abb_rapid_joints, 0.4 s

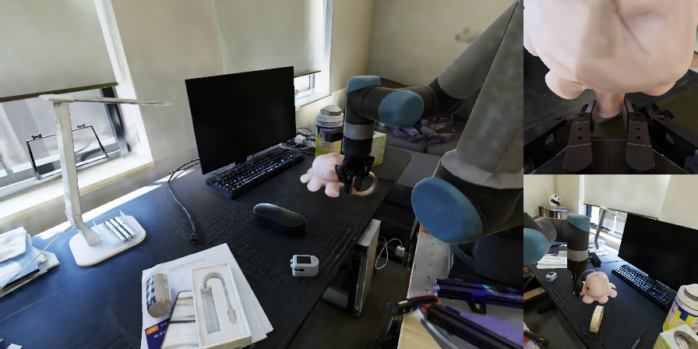R joints -219 -97 145 -138 -90 -12, 321 -88 99, -1 1 -100, -45 -89 0, 30. Camera 157 626 489, 50 -75 -44, -84 -54 -5
MoveAbsJ [-219.0,-97.2,145.3,-137.5,-90.2,-12.0], vmax, fine, tool0;
g_MoveTo 30.1;

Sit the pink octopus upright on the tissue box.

MoveAbsJ [-220.1,-100.2,143.6,-133.2,-90.2,-13.0], vmax, fine, tool0;
g_MoveTo 0.0;
